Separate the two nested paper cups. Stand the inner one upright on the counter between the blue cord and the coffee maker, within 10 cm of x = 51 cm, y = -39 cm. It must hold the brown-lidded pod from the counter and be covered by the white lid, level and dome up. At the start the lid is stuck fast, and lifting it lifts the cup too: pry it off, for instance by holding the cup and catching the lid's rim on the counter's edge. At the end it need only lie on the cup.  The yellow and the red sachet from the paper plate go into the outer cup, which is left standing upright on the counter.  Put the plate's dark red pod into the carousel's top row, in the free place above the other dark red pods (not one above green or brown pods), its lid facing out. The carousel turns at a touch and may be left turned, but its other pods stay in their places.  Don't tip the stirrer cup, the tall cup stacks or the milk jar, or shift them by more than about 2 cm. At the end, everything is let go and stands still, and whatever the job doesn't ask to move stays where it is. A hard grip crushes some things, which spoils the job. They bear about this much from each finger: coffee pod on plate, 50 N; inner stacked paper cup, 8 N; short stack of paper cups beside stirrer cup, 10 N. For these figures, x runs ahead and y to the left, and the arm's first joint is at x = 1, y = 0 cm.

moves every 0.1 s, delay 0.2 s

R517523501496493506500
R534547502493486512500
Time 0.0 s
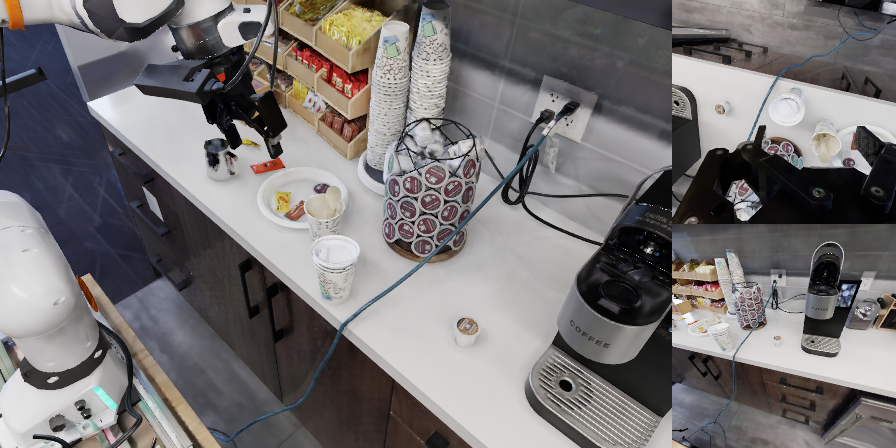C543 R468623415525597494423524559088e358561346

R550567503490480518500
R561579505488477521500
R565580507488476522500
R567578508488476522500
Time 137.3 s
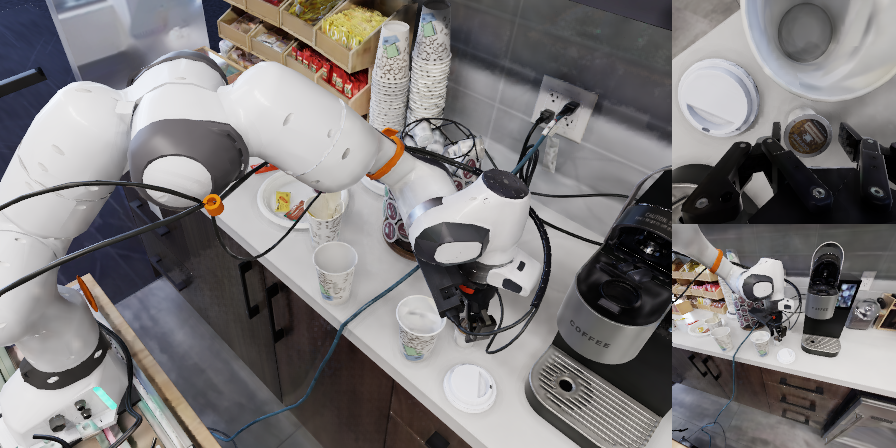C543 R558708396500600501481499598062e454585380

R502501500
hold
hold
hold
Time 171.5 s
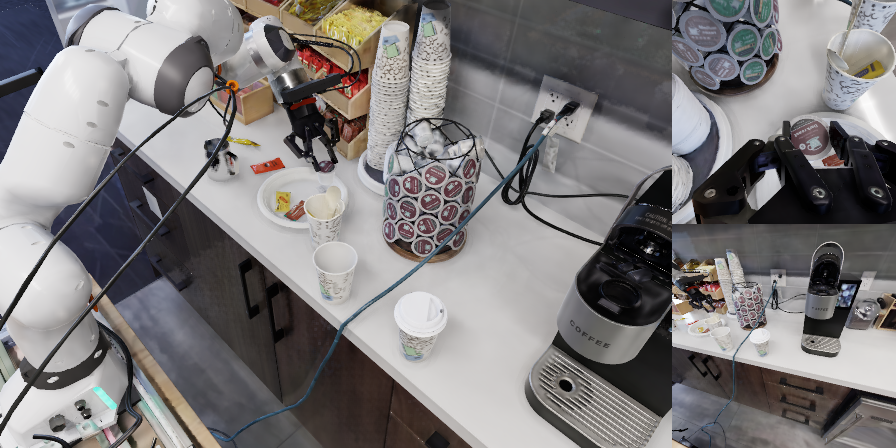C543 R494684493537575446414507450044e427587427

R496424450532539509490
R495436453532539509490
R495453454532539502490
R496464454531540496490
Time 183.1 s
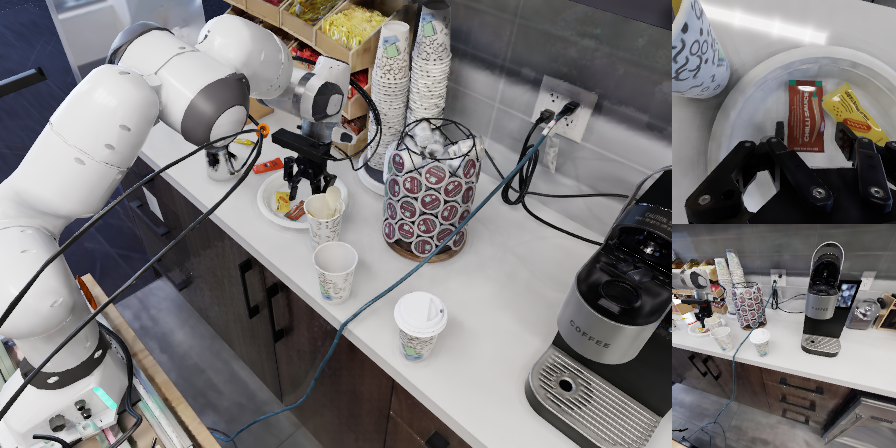C543 R476715490476592468417498556056e442594420

R501507501
R501505501
R501503501
R501503501
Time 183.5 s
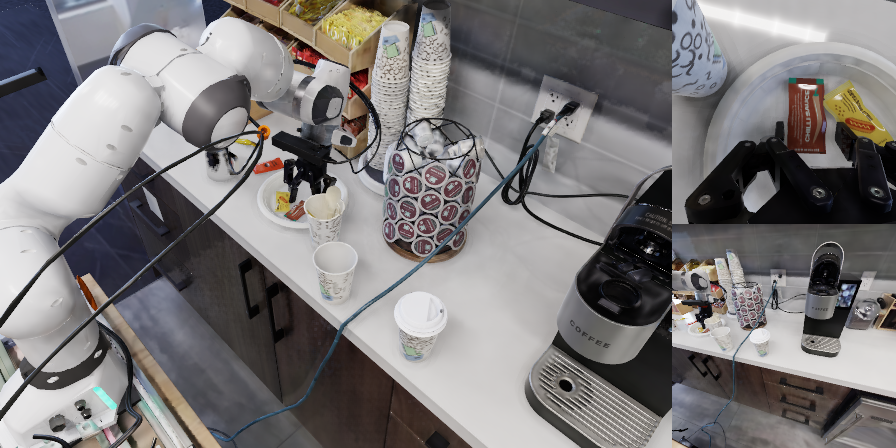C543 R476717490476592469417498556056e442595421

R501503501
R501503500
R501502500
R501502500
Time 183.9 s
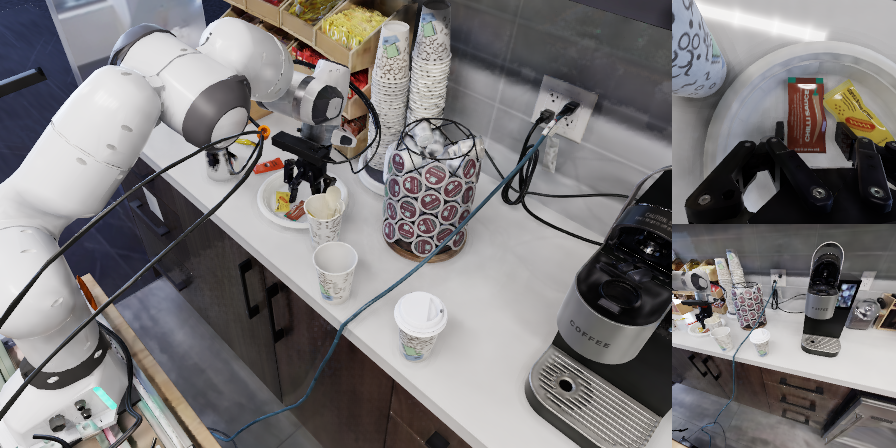C543 R476717490477592469418499557056e442595421

R501502500
R501502500
R501502500
R501502500
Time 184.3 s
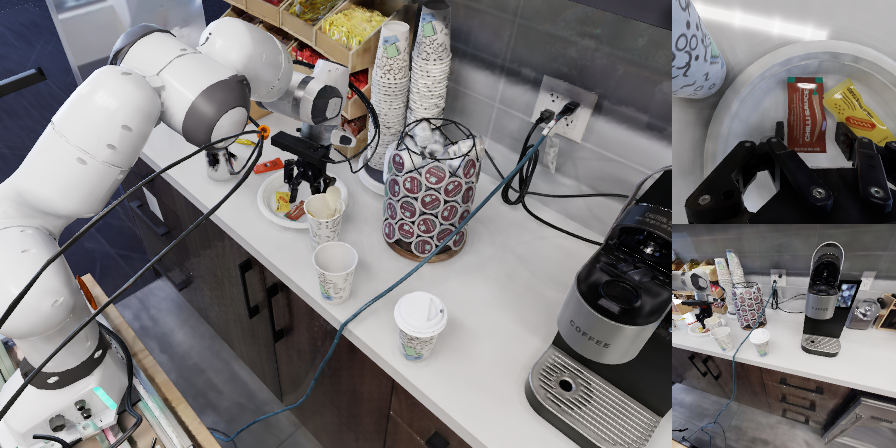C543 R476717491477592468418500557056e442595421

R501502500500500500464
R501502500500500500464
R500502499500500500468
R499504498500500500477
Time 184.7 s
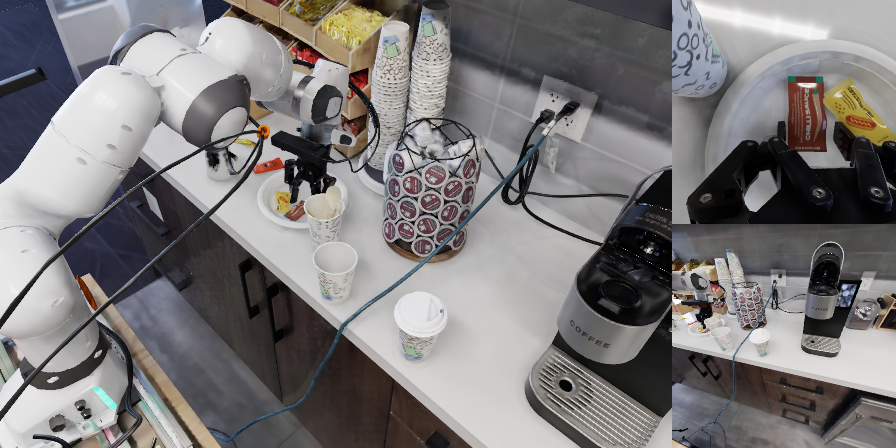C543 R476717491478592469418500557048e442595421

R499504497499500500481
R499504497499500500481
R499504497499500500481
R499504497
R499504497
R499504497
R499504497
R499490497
R499476497
R499453493501499500490
R499430489503499500490
R498410475508496500490
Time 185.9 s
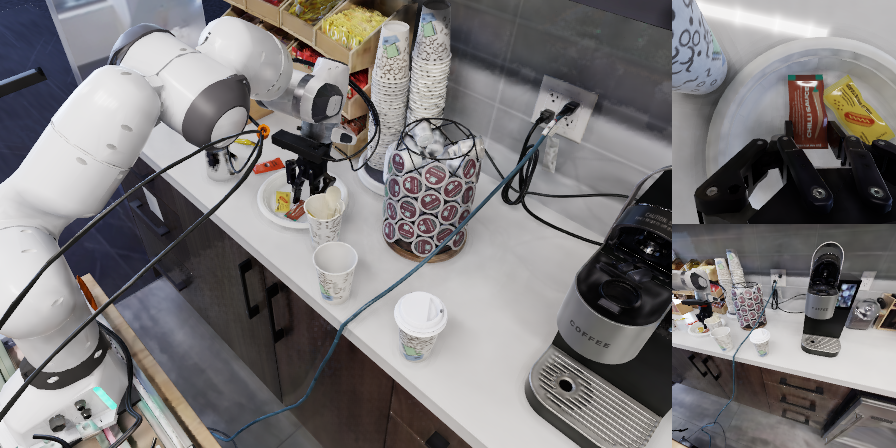C543 R477716492478593469418500557039e441594420

R494399460512493501490
R492396446515491501490
R490399439517491500490
R488404437518490499490
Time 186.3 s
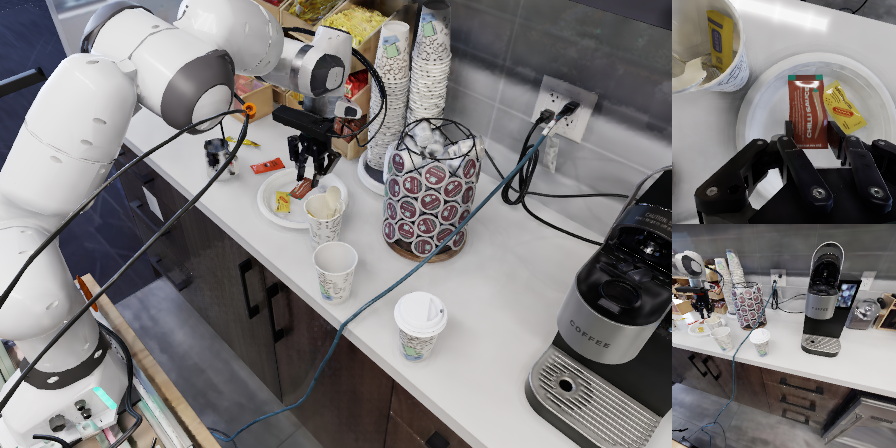C543 R481695490481595477416497555039e436582413

R486408437519490498490
R485415439519490497490
R486421441519490497490
R488432444519490496490
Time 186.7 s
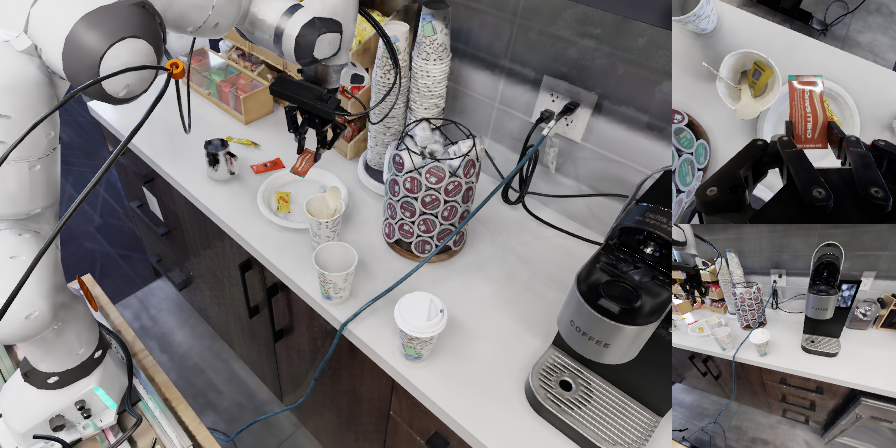C543 R483667477482598494412487546039e422562395

R490442447519490496490
R492454449520490496490
R494463451521489496490
R499479448524488492490
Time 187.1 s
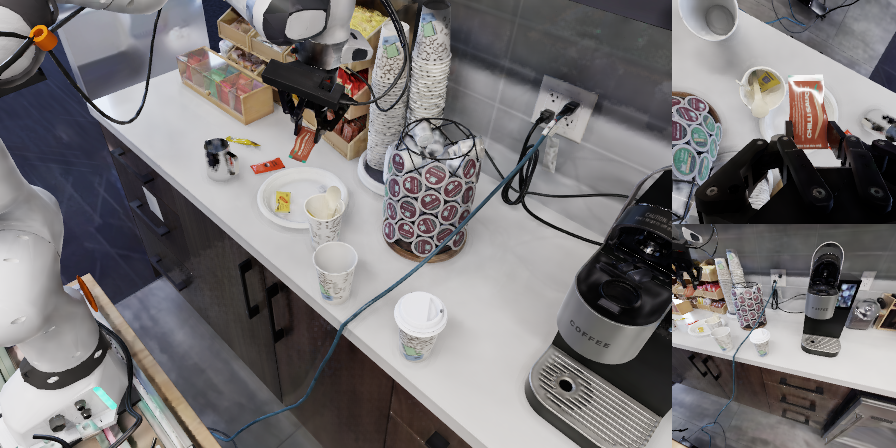C543 R484646463485598512408482536039e402553384

R504492446527487488490
R508518445529487486490
R510539445530487485490
R512557447531487484490
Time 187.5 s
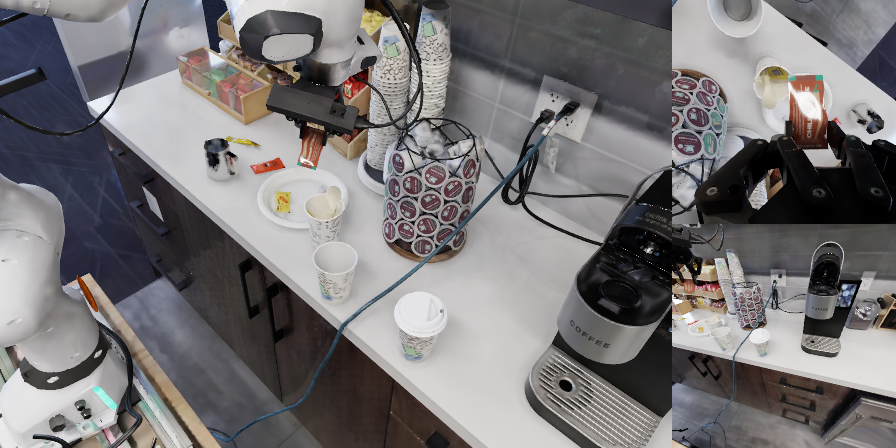C543 R489640449489594534404481521039e391551377

R514565451530487484490
R508547467522490487490
R508544478517492489490
R509542487515493490490
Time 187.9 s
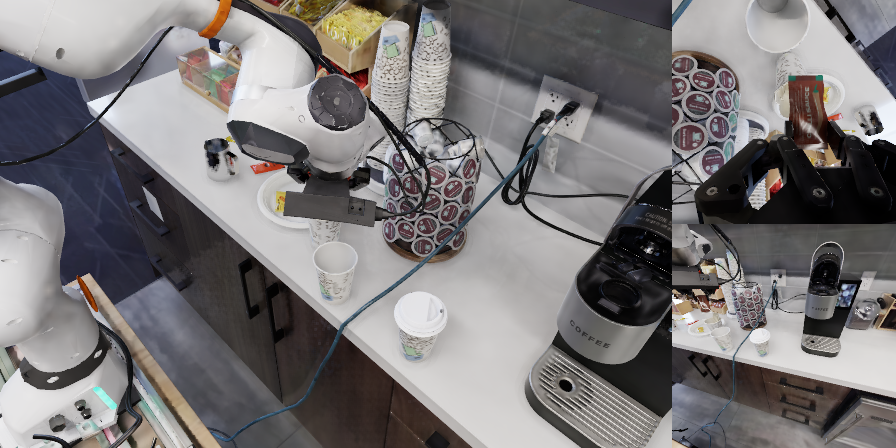C543 R494656432495581559401490506039e391551373

R507528496512494492490
R504516500508496494490
R502502504505497495490
R502491508504498496490
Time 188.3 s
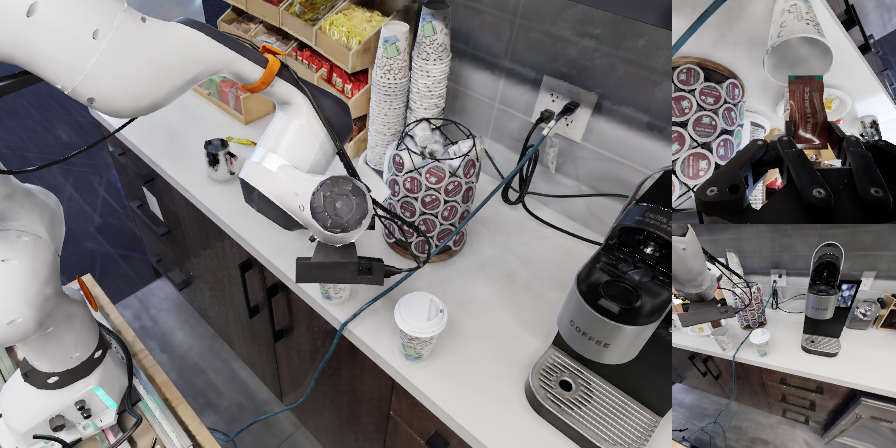C543 R497670425497573568400496500039e401552373

R502487508504498496490
R502487508504499496490
R500489506503499497490
R498491504
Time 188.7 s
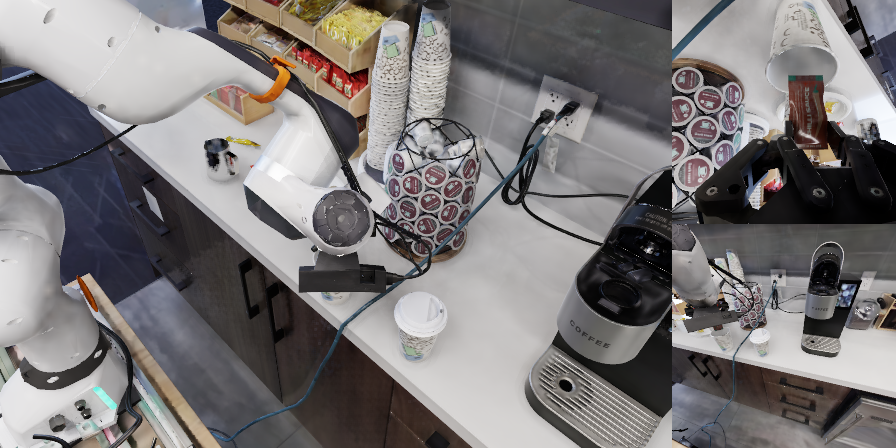C543 R497672426497572569400498498039e403552373

R497494502
R496497502
R495500501
R496502500
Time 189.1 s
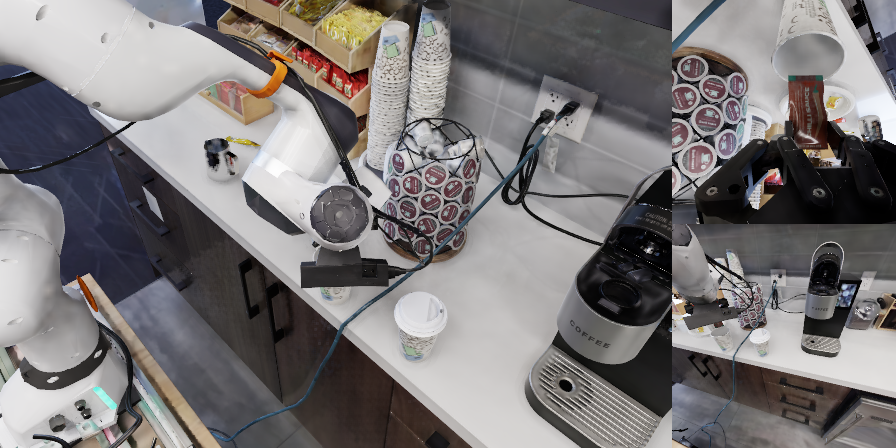C543 R498669427499571571400501498039e402552373

R496502499
R497502499
R499501499
hold
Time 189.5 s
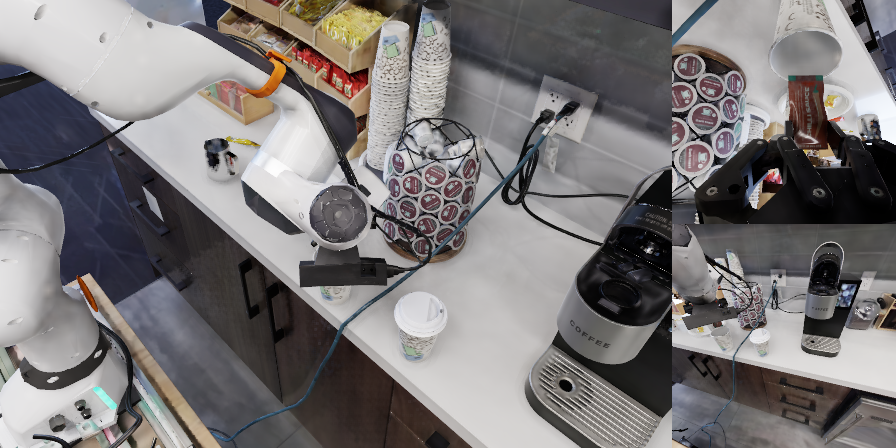C543 R497669427498570571400500498039e402552373

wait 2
R500511500
R499523502
R499537501
R501548500
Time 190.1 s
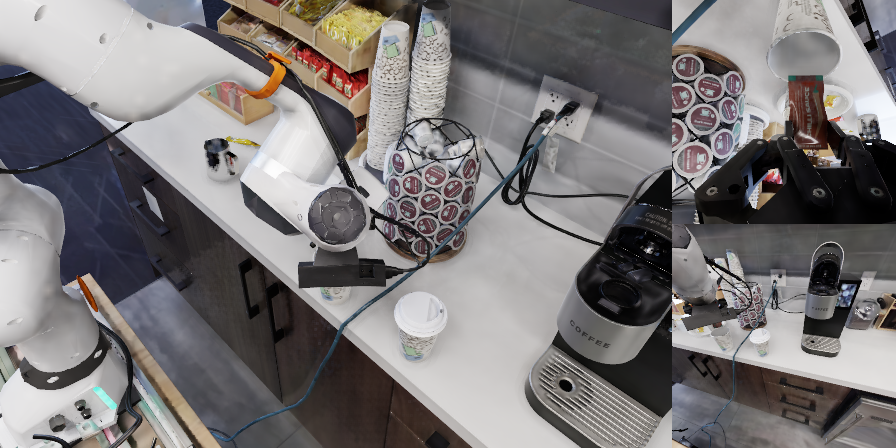C543 R497670427498570572400500498039e402552373

R504551499
R506551499
R507546499
R508541500
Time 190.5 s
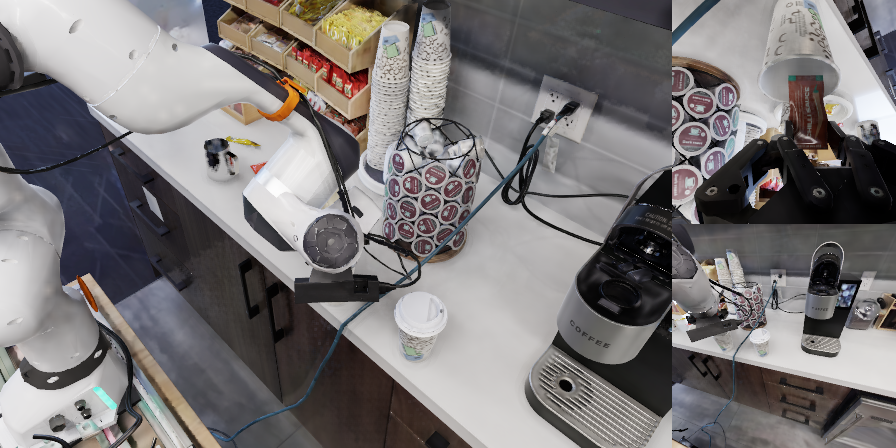C543 R495680428498569573400500498039e408553375

R509529500
R511519501
R512511501
R512507501
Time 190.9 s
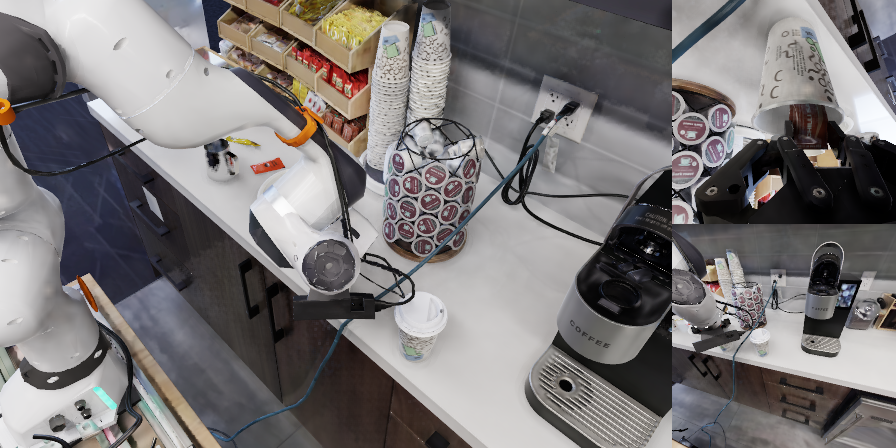C543 R494689427497569572400499498039e415555377

R511507501
R509507501
R507507501
R505506501
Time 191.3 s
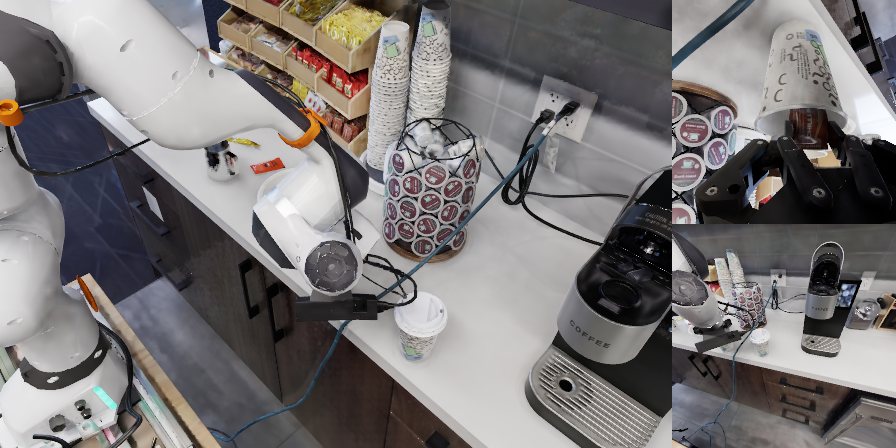C543 R495690427498569572400500498039e416556377

R503504501
R501502501
hold
hold
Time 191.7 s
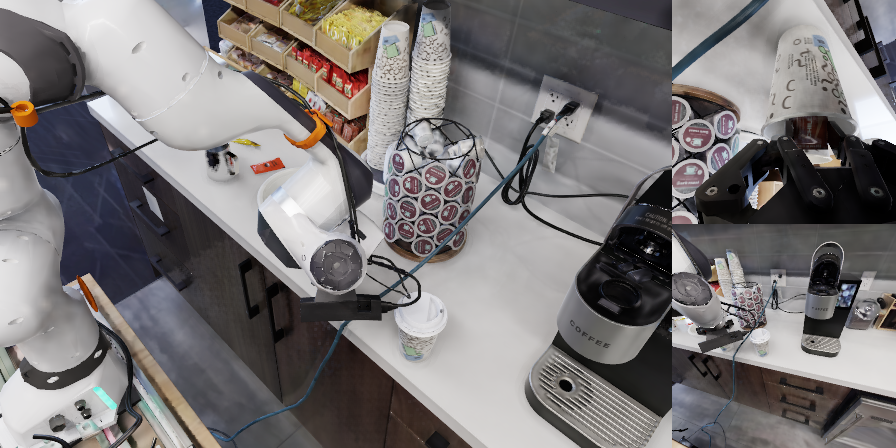C543 R497692428498570571400500497039e418557378

R499498499
R499498499
R499498499
R499498499
R499498499
R499498499
R499498499
R499498499
R499498500
R499498500
R498499500
R498499500
R498500500
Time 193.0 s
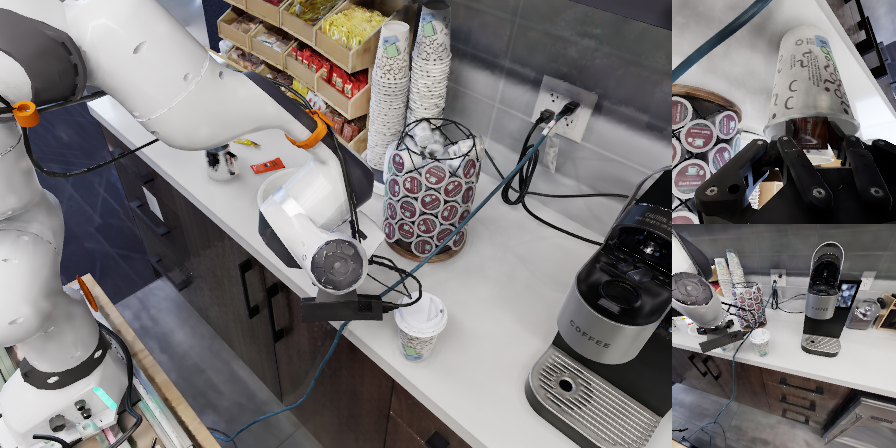C543 R497692428498570571400500498039e418557378

R498500500500500500514
R498500500
R498500500
R498500500500500500496
